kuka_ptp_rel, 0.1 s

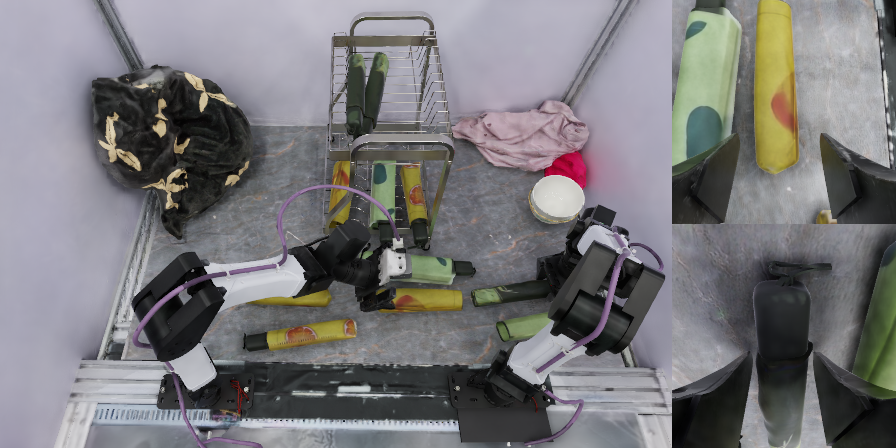R joints -35 95 53 -41 11 48, 224 -467 21, 1 -22 -97, -99 -12 2, 50. L joints -54 97 56 3 30 22, 193 -89 97, -2 -84 -54, -100 2 0, 66. Camera -158 12 962, 51 2 -86, 0 -100 -2

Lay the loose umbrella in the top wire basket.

R: PTP_REL {A1 -0.48, A2 0.28, A3 0.25, A4 0.46, A5 0.06, A6 -0.61}
L: GRIP(66.0)
